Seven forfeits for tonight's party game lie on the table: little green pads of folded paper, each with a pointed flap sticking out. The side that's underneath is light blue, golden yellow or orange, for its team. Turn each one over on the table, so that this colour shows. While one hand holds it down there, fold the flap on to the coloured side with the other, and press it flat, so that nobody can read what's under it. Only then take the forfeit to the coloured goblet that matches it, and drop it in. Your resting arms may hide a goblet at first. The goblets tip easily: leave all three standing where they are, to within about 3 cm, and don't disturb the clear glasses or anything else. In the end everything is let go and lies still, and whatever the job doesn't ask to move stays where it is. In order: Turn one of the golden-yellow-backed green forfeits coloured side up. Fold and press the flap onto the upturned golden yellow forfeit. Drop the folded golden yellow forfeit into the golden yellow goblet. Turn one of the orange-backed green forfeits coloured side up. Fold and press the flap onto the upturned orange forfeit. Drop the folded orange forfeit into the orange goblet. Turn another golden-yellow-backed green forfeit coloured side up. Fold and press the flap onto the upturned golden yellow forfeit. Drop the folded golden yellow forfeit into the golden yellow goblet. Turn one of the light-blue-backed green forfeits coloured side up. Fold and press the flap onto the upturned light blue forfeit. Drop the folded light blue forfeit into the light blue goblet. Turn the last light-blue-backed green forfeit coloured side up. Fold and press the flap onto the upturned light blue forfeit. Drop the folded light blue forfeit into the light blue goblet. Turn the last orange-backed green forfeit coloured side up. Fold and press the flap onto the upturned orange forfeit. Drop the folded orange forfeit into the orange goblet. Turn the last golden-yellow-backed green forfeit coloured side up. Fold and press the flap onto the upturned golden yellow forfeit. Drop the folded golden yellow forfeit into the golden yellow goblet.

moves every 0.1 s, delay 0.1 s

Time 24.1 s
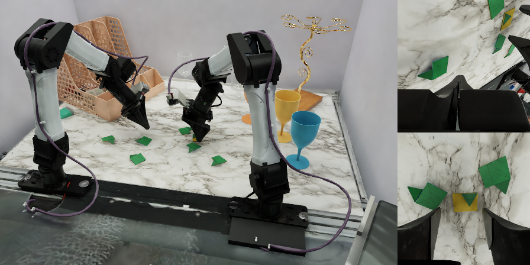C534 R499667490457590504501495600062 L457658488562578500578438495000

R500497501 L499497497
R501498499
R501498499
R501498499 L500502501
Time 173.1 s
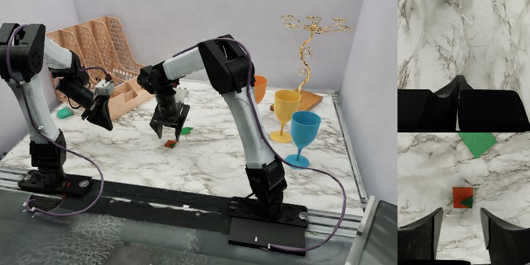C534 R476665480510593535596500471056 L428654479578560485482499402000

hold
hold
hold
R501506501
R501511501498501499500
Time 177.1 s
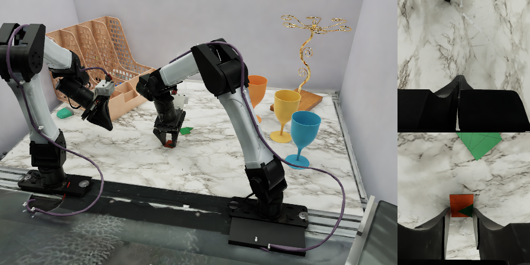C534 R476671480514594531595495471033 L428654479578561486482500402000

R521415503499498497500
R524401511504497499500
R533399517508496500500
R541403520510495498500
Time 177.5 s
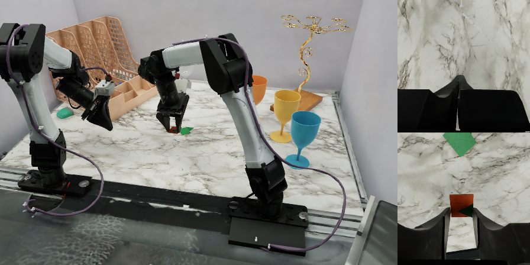C534 R481653481518594528595491471033 L428654479578561486482500402000

R548412525512495497500
R551418529514494496500
R555424534517494496500
R558426537520494496500
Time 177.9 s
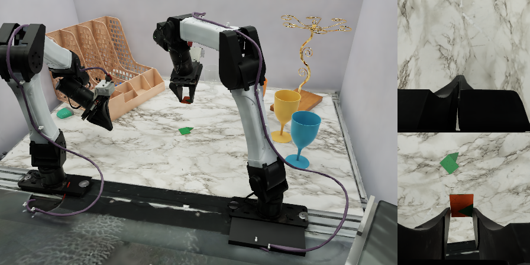C534 R493631490518591538596494471033 L428654479578561486482500402000

R561430540523494497500
R562431545526494497500
R563437550529494497500
R565445552530494497500
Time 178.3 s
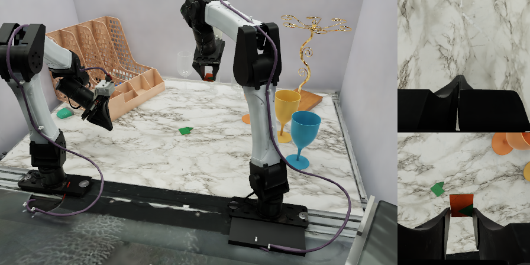C534 R512617502519583552596496472033 L428654479578561486482500402000

R566461549528495496500
R565470549527495496500
R556484544523495497500
R548492539520495498500
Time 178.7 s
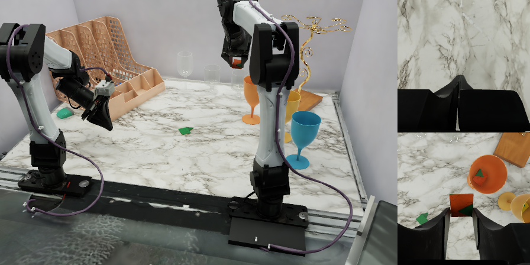C534 R536613514524571566595497469033 L428654479578561486482500402000

R534499531515495499500
R524502524512495500500
R514500516509496501500
R508502511507496501500
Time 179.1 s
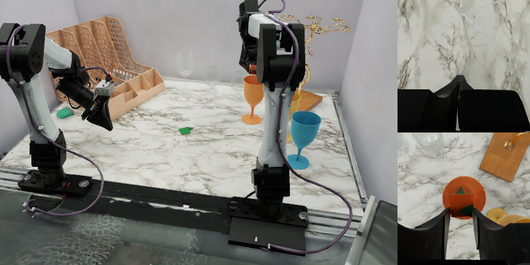C534 R549621519526568568594496467033 L428654479578561486482500402000

R503495509506496501500
R499489509507496501500
R497482510508496501500
R497482510508497501500
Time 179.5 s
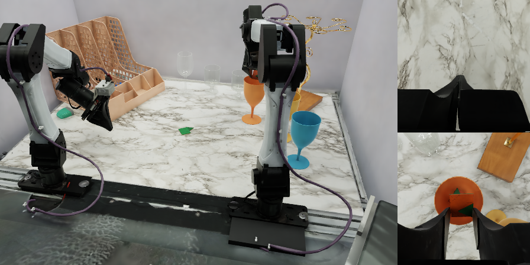C534 R551625520526569568595496468033 L428654479578561486482500402000

R497483509507497501500
R498483508507497501500
R498484507506497501500
R499485505505498500500
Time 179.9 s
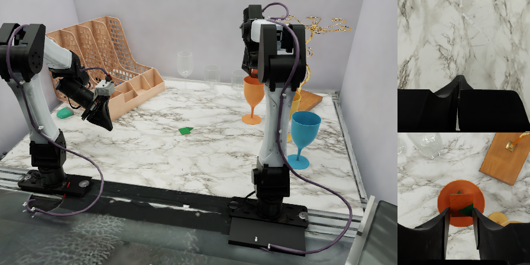C534 R551624521525567570595498469033 L428654479578561486482500402000

R500487503504499500500
R500489501503500500500
R500491501
R500494500
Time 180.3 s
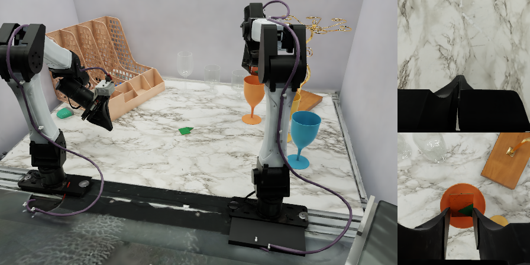C534 R551622522523565572595499470033 L428654479578561486482500402000

R500497501
R500498501
R500498501
hold
hold
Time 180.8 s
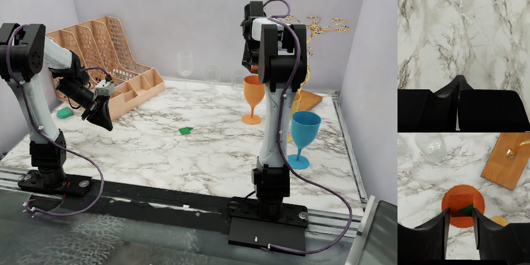C534 R551620522523564573595499470033 L428654479578561486482500402000

R500502499
R500503499
R500503499
R500503499
R500503499
R500503499
R500503499
R500503499
R500503499499500500514 L497491496496497500500
R500502499499500500514 L495483492492493501500
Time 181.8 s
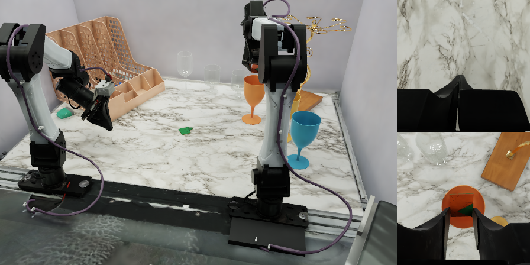C534 R551620522523564573595499470033 L428654479578561486482500402000

R500502499499500500512 L492470495491478502500
R500502500 L489458502492463503500
R496495497501498499500 L486452506495450505500
R491488495502496498500 L485456505495441505500
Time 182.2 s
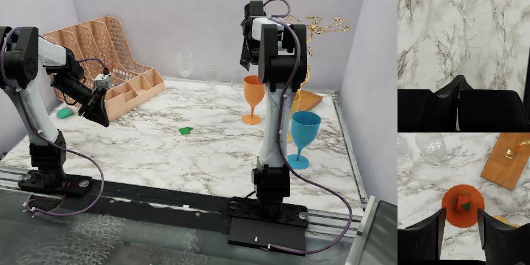C534 R551620522523564573595499470046 L426646477579562497502493400000

R475483488499486492500 L483465503494439504500
R462479480497478487500 L482469506495438503500
R449484476492467480506 L484470506497445503500
R446491476488461475506 L485471505499452502500
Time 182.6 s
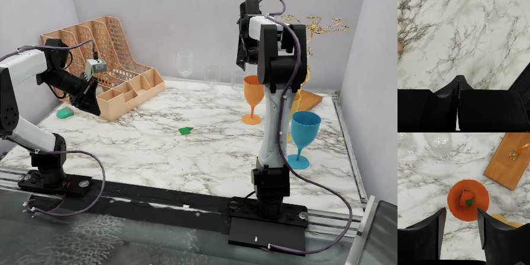C534 R544618519519565574598493481047 L422635474567566535551494414000

R453501480485460472508 L488469504501463502500
R458510482483460471500 L490463505504472501500
R462519485483461472505 L494458507507484500500
R464528487481462472500 L497458508509493499500
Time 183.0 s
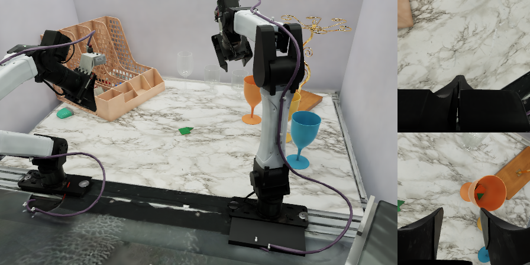C534 R529614514507568572594471518055 L421628471552569551574493433000

R466532487481463473500 L497469510509496499500
R467531488481463475500 L499477510508498499500
R468528488482463476500 L499483511507498499500
R469528488483464477500 L500484511507498499500
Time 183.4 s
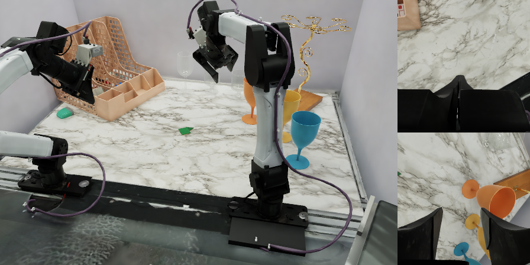C534 R519621511503578562573455552057 L421623471551567554576494435000

R469530487483463478500 L500483511508498499500
R469533486482463479500 L500483511508498499500
R469534485481462479500 L500483511508498499500
R469535486480462479500 L499483511508498499500
